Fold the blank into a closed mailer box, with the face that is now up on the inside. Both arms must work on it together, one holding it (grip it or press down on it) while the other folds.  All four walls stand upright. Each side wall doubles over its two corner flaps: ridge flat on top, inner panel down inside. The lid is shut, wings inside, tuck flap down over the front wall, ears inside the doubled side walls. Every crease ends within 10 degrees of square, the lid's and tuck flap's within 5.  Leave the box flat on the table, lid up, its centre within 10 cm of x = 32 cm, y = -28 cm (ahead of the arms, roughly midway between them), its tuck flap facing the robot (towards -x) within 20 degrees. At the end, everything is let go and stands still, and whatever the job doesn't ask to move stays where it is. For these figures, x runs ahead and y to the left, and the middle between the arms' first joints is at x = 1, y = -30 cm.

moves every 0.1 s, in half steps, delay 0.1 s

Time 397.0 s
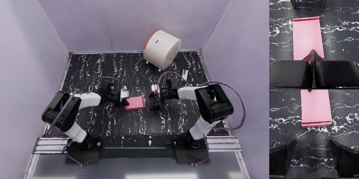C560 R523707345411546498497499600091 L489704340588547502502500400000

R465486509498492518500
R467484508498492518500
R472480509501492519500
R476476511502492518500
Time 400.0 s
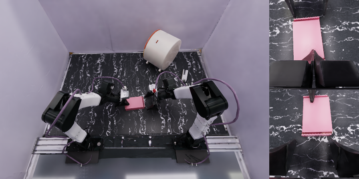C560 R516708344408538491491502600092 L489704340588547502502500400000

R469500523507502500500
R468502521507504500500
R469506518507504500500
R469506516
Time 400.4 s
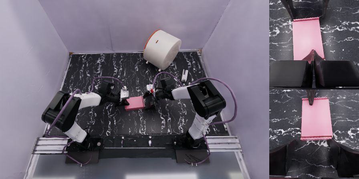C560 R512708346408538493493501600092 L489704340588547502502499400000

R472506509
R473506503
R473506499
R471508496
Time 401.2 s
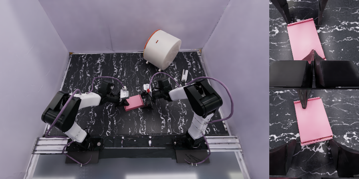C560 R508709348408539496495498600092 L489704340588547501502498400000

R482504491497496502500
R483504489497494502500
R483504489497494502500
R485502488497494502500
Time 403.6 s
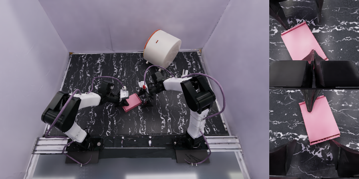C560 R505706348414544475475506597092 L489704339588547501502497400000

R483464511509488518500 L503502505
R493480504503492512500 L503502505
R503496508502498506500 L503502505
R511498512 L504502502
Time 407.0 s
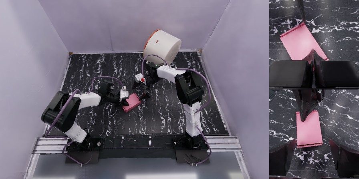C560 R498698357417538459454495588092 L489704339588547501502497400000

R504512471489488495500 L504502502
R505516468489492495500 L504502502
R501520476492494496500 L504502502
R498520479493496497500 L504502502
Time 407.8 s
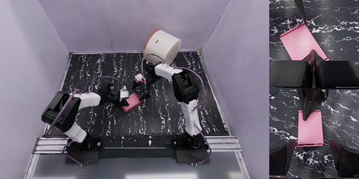C560 R499699356419538455450497587092 L489704339588547501502497400000

R495524482495496496500 L504502502
R495522482495498496500 L504502502
R495522482495498496500 L504502502
R497522481495498496500 L504502502
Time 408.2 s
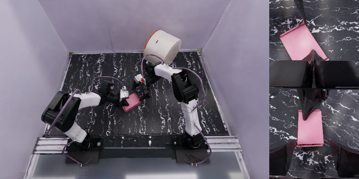C560 R499700355419538455449496586092 L489704339588547501502497400000

R499518481492498496500 L504502502
R501514487495500496500 L504502502
R501508494 L504502502
R503506498 L504502502
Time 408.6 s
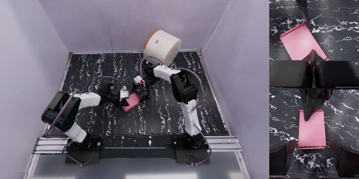C560 R498702353420538453449499586092 L489704339588547501502497400000

L504502502
L504502502
L504502502
R501504502 L504502502
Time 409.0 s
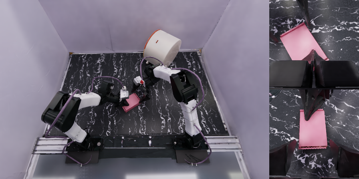C560 R498702353420538453449499586092 L489704339588547501502497400000

R499508503 L504502502
R499512503 L504502502
R500514500 L504502502
R502518499 L504502502
R501518497 L504502502
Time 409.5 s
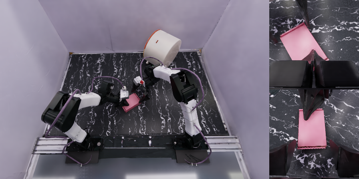C560 R498703353420538453449499586092 L489704339588547501502497400000

R499518498 L504502502
R499518498 L504502502
R499518498 L504502502
R499518498 L504502502
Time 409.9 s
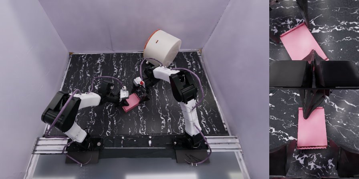C560 R498705353420538454449499586092 L489704339588547501502497400000

R499518498 L504502502
R501518497 L504502502
R501520497 L504502502
R501520497 L504502502
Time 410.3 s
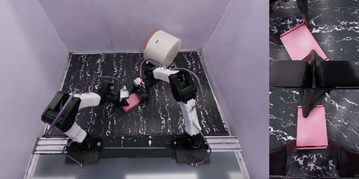C560 R498707353420538453449499586092 L489704339588547501502497400000

R499518496 L504502502
R499516496 L504502502
R501512497 L504502502
R499508498 L504502502
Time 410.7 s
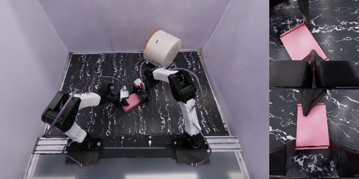C560 R498709353420538453449499586092 L489704339588547501502497400000

R499506498 L504502502
R501506497 L504502502
R501506497 L504502502
R501506497 L504502502
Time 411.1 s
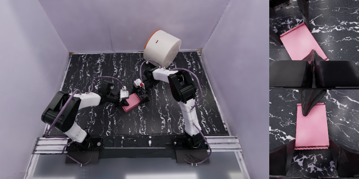C560 R498709353420538453449499586092 L489704339588547501502497400000

R501504497 L504502502
R500504500 L504502502
L504502502
L504502502
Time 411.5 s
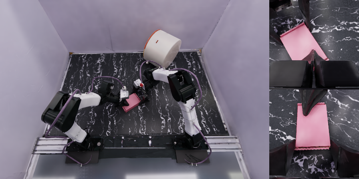C560 R498710353420538453449499586092 L489704339588547501502497400000

L504502502
L504502502
L504502502
R501498502500498500493 L504502502
R501498502500498500493 L504502502
R501498502500500500495 L504502502
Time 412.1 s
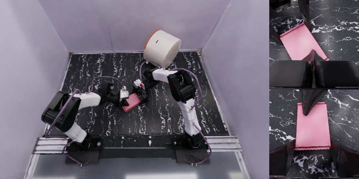C560 R498710352420538453449501586086 L489704339588547501502497400000

R498494504 L504502502
R499492506 L504502502
R499492506 L504502502
R499492506 L504502502
R498492504 L504502502
R498492504 L504502502
R498492504 L504502502
R498492504 L504502502
R498492504503500501493 L504502502
R498492504503500501493 L504502502
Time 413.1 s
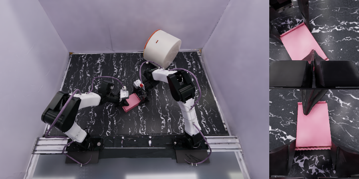C560 R498711352421538452449501586084 L489704339588547501502497400000

R498492504503500501494 L504502502
R498494504 L502502503
R498494504 L502502503
R498494504 L502502503
R498494504503500501506 L502502503
R498494504 L502502503
R498494504 L502502503
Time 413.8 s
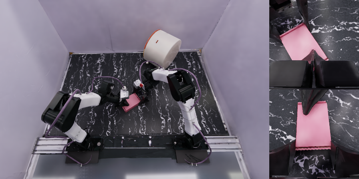C560 R498711352421538452449501586083 L489704339588547500502497400000

R499494503 L502502503
R499494503 L502502503
R499494503 L502502503
R499494503
R499494503 L502502503
R499494503
R499494503
R499496503
R499496503
R498496501
R498496501
R498496501
hold
R498496501
R497496499
R497496499
R497496499
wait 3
L501486502
L501470502
L502454503
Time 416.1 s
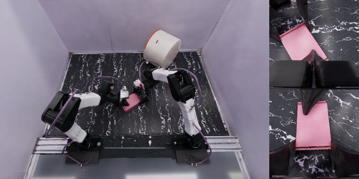C560 R498710352421539453449500586083 L489704339588547501502498400000

L503440505
R501508497 L506444506505502497500
R502514496 L512448511510502493500
R506518494493500497500 L517448518514504488500
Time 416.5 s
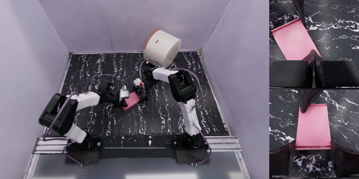C560 R497707353420538454449497586083 L486704336585553499504491400000

R507520493493500497500 L521446524517504486500
R506520491495500496500 L521446524517504486500
R506518491495498496500 L521446524517504486500
R506520491494498494500 L521448524517504486500
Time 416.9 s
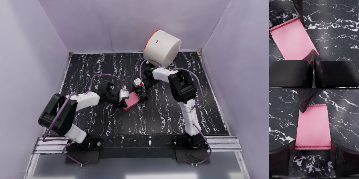C560 R497707353420537454449496586083 L487702337585552500504492400000

R507520493494500494500 L518458519514504488500
R507520493494500494500 L514474510508504490500
R506514494497500495500 L509488503504504492500
R506512494 L507494500501504494500
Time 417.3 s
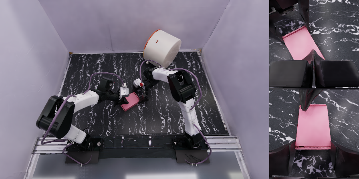C560 R497708353420536453449498586083 L488698339587549502503498400000

R505510497 L504498499
R505510497
R505510497
R505508497
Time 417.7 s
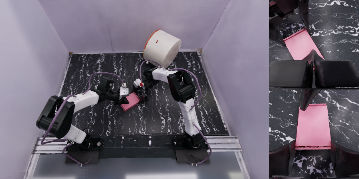C560 R497709353420536453449498586083 L489697339588547501502499400000

R506506498 L500504500
R506506498 L498504501
R505506497 L498504501
R503506498 L498504501
R503504498 L500504500
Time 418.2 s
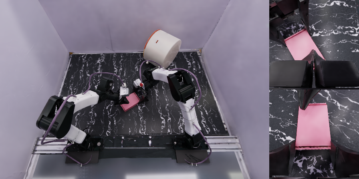C560 R498709353420537452448499586082 L489697339588547501502499400000

L499504498
L499504498
hold
hold
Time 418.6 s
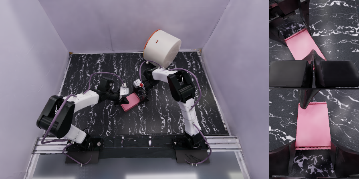C560 R498710352421538452448499586082 L489697339588547501502498400000

hold
R493486514508502504500 L478496507500500500515
R486472529516504509500 L458488513500500500515
R481460544522512512500 L441480520500500500529
R479448555530520516500 L431476519500500500517
R482442553528532517500 L435484510500504500526
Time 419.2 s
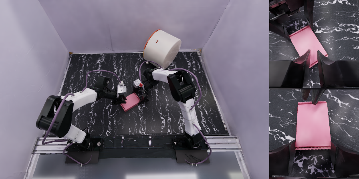C560 R498710353419539455452500588082 L483695344588548504505499400030

R488440554528540517500 L438494501497506499516
R493446543520548516500 L442502496497508499527
R495454539514554514500 L443508497494508499517
R495462532509552513500 L446508495496508498527
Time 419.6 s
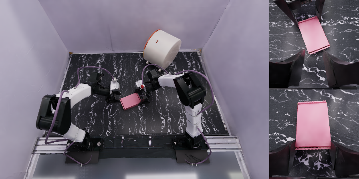C560 R501710351413540473470499595082 L473694347587548504505500400061

R493466533508548512500 L451504494496506498516
R492466534509538511500 L462502489498506497511
R492470532510530508500 L469498489498506497517
R494474528511522505500 L476498489497506495516
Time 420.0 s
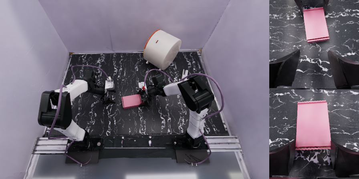C560 R502710351409539489490503599082 L466695349587549503504500400080

R494478523511516505500 L477498491497504495512
R496482519509514503500 L480498492495504496500
R497484514507512503500 L482496491495502496500
R498486511506510501500 L484496491495502496500
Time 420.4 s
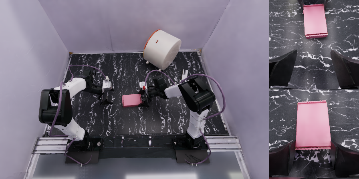C560 R503710351408538495495503600082 L463695350587549502502501400092

R498488511506508501500 L489496488497502495500
R498490511507506500500 L494496487495502496500
R497492509507506500500 L498496487494502494500
R497494509507504500500 L499496488494500494500
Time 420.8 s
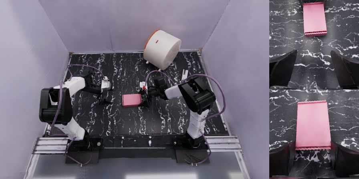C560 R503710351408538496497503600082 L462695350587549502501501400092

R497494509507504500500 L498496489494500494500
R497494509507504500500 L498496489497500495500
R497494509507504500500 L499496491
R497494509507504500500 L500498493
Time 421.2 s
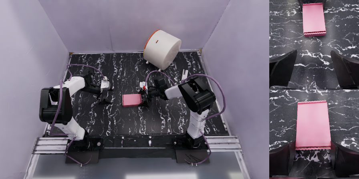C560 R503710351408538496497503600082 L462695350588548501501500400092

R497494509506504498500 L501500494
R498494508506502498500 L499500496
R498494508504502499500
R497494507
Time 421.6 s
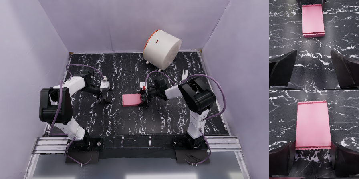C560 R503710352408538497498503600082 L462694349588547501501500400092

R497494507
R497494507
R499494506
R499494506
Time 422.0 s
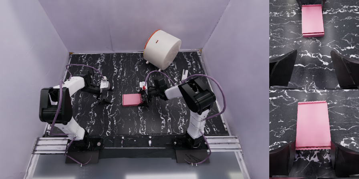C560 R503710352408539498499502600082 L462694349588547501501500400092

R498494504
R498494504504500502514
R499494503
R498494501504500502508
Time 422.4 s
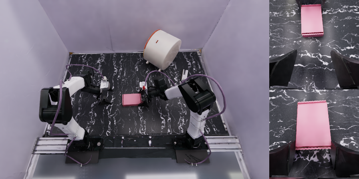C560 R503711353408540500500501600091 L462694349588547501501499400092

R498492494
R498492494
R498492494
R497492495
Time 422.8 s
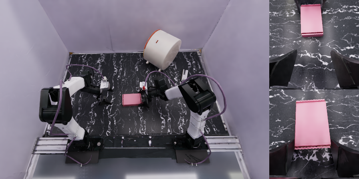C560 R503711353408540500501500600091 L462695349588547501501499400092

R497492495
R497492495
R495492496
R495492496
R495492496
R495494496
R498496497
R498498497
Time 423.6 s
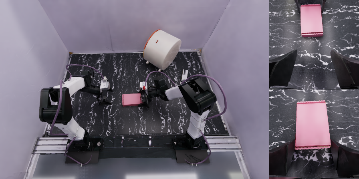C560 R503710352408539500500500600091 L462695349588547501501499400092

hold
hold
hold
hold
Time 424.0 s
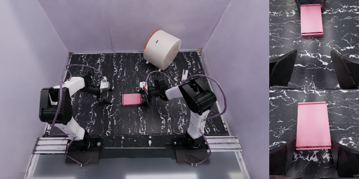C560 R503710352408538499499500600091 L462695349588547501501499400092

L506508513499498496500
L511518527501498490500
L514528536500496486500
L519536540495496482500
L516528531494496484500
L517522529496496483500
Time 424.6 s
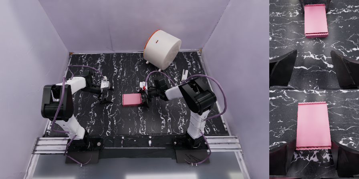C560 R503710352408538499499500600091 L463699353590543502503500400092

L517516529496498483500
L517518529496498483500
L513518520494498487500
L513510523497498488500
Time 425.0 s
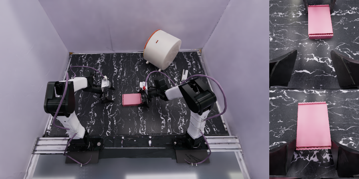C560 R503710352408538499499500600091 L465702356592539503504499400092

L513506523499498488500
L513510523497498488500
L512514521495498489500
L512514521495498489500
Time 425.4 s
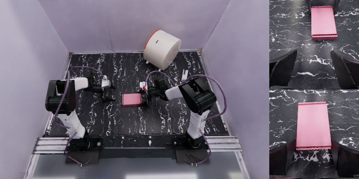C560 R503710352408538499499500600091 L465703359593536505505500400092

L511510519495498489500
L508506516496500491500
L506504513497500492500
L507502510496500493500
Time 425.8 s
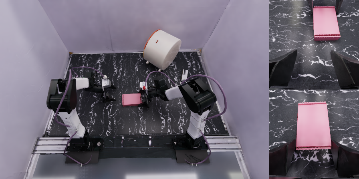C560 R503710352408538499499500600091 L466704360594534505505499400092

L507500510497500495500
L507500510
L504502509
L504502509
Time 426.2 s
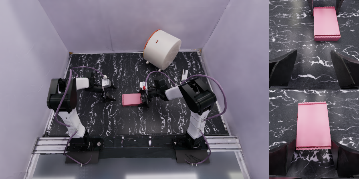C560 R503710352408538499499500600091 L466704360594533505506499400092

L503500505
hold
hold
hold
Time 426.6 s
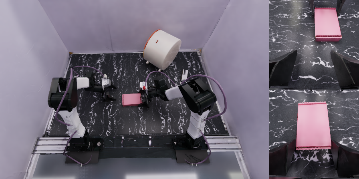C560 R503710352408538499499500600091 L467704361595531505506497400092

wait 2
R501500502500500500493
R499500503500500500493
R499500503500500500492
hold
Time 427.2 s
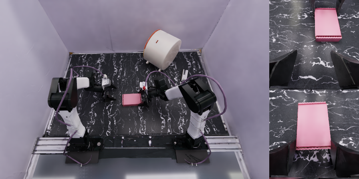C560 R503710352408538499499500600084 L467704361595531505506497400092

hold
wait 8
R499502503
R500506500
R502508499
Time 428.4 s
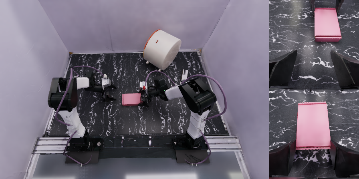C560 R503710353408538499499500600083 L467704361595531505506497400092

R502512499
R502512496
R503510493
R501508490
R501508487
R502508484
R502510482
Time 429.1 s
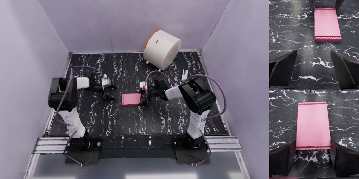C560 R502710352408538499499500600083 L467704361595531505506497400092

R502510482
R503510483
R503510483
R504510485
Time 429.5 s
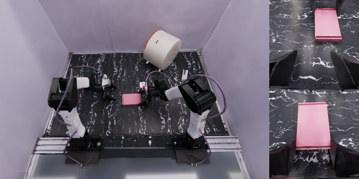C560 R502710352407538499499499600083 L467704361595531505506497400092

R504510485
R504510485
R504510485
R506510487495500496500
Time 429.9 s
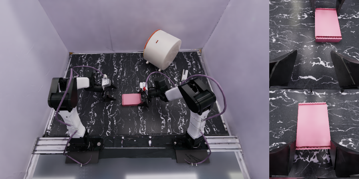C560 R502710352407537500499498600083 L467704361595531505506497400092

R505510489495500496500
R504508492495500496500
R506508494495500496500
R506508494495500496500
